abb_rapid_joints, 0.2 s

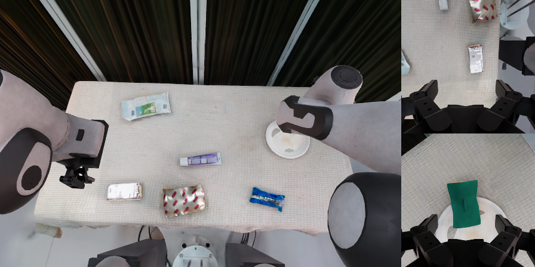R joints -7 21 -6 -127 -3 158 -21, 578 -391 103, 17 -10 -98, -56 -83 -1, 85. L joints -1 -41 -1 -154 0 112 45, 322 241 315, -2 0 -100, -100 1 2, 85. Camera 194 -34 859, 37 2 -93, 4 -100 0
T_ROB_R: MoveAbsJ [-6.9,20.7,-6.1,-127.4,-3.0,158.4,-20.5], vmax, fine, tool0;
T_ROB_R: g_MoveTo 84.9;
T_ROB_L: MoveAbsJ [-0.7,-41.4,-1.0,-154.1,-0.4,111.5,44.7], vmax, fine, tool0;
T_ROB_L: g_MoveTo 84.9;

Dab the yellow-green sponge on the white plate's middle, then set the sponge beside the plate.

T_ROB_R: MoveAbsJ [-9.0,23.1,-4.2,-126.3,-2.0,160.4,-25.8], vmax, fine, tool0;
